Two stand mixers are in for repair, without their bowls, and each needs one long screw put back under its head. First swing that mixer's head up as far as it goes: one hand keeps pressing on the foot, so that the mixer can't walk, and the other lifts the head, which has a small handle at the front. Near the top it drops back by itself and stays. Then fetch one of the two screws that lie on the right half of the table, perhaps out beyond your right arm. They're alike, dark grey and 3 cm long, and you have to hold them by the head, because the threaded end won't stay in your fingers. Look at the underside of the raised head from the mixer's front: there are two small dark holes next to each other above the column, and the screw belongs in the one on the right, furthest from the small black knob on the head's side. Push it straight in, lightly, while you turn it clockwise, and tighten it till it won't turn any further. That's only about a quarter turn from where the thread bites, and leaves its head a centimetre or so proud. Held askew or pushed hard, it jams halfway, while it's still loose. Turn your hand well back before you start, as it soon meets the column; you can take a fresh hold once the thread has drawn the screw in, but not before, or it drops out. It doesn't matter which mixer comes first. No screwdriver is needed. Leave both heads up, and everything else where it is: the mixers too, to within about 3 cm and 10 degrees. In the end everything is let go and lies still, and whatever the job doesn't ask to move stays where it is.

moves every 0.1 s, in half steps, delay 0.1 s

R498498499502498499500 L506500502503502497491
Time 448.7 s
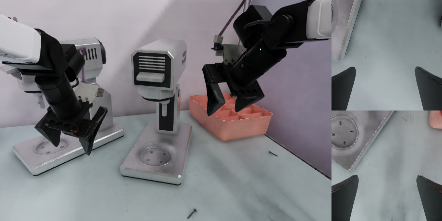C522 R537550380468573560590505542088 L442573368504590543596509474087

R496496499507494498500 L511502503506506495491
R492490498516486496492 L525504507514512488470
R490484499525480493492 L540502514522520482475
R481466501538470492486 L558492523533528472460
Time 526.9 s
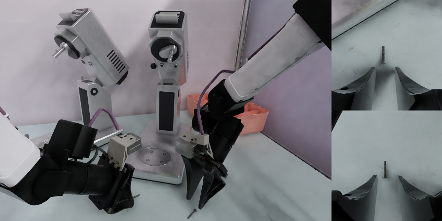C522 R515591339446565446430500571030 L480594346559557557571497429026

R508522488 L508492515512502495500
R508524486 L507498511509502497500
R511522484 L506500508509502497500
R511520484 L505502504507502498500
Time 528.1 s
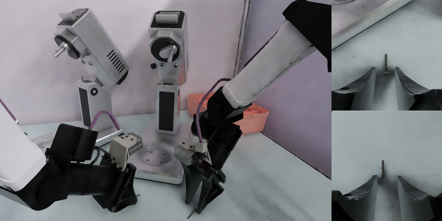C522 R515595339445565447430500572030 L481594349561553559570499429026

R510506488 L500504494
R509506490 L499504496
R509506490 L499504496
R509506492 L499504496
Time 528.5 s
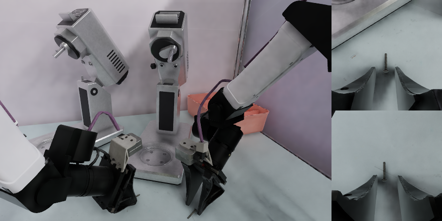C522 R515595339444563446431500572030 L481594349561552560570500428026

R511506493 L499504496
R510506495 L499504496
R509506497 L499504496
R509506497502500494500 L499504496
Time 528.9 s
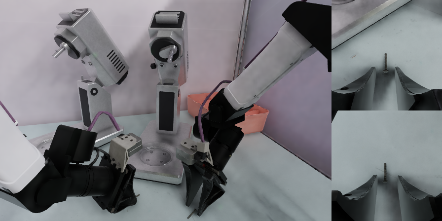C522 R515595338443562446431500572030 L481594348561552560570500428026

R509506497502500494500 L499504496
R509506497502500494500 L499504496
R509506498502500494500 L499504496
R509506498502500494500 L499502496
R509506498502500494500 L499504496
R509506498502500494500 L499504496
R509506498502500492500 L499502498
R509506498502498492500 L499502498
R509506498502498492500 L499504498
R509506498502498492500 L499502498
R508498500502500494500 L499502498
R506490500 L501502498
R508484500
R508478500502498494500 L499504498
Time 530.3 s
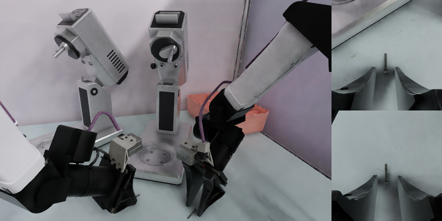C522 R515595338443562446431500573030 L481594348561552560570500428026

R508482502 L499502498
R501484502
R498490508
R497496510
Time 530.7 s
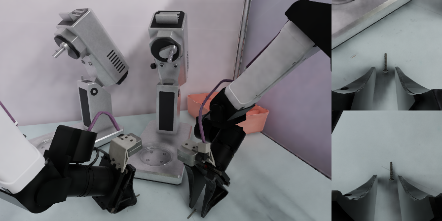C522 R517595337445563445431503572030 L481594348561552560570500428026

R497496510
R499498510
R498502512
R498502512
R498502512
R498502512
R498502512
R498500512
